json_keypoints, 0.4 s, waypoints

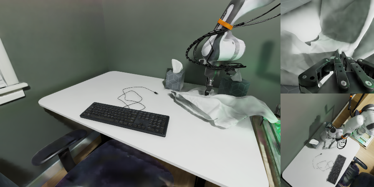R 347 -307 65, 1 0 -100, -15 99 0, 9. Camera 299 539 429, 48 -76 -44, -85 -53 -1
{"arm": {"points": [345.4, -307.0, 184.9, 348.7, -321.9, 64.9, 344.3, -292.9, 64.8]}}

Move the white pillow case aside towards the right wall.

{"arm": {"points": [363.5, -308.9, 186.9, 365.2, -318.6, 66.8, 362.2, -298.5, 66.9]}}
